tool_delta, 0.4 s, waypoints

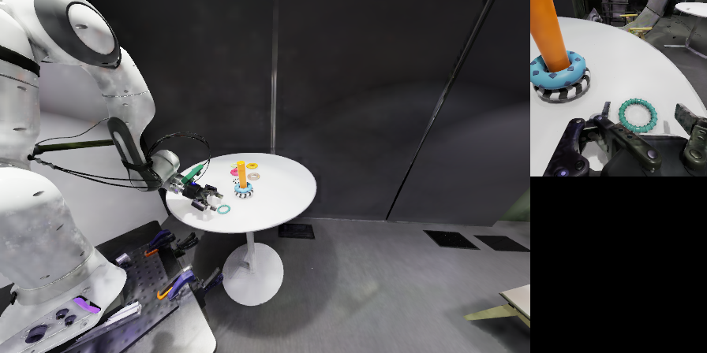R -212 457 565, 88 48 -8, -8 -2 -100, 84. Camera 498, 0 49 87, 100 1 0

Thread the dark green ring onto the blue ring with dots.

R482499526499497503500
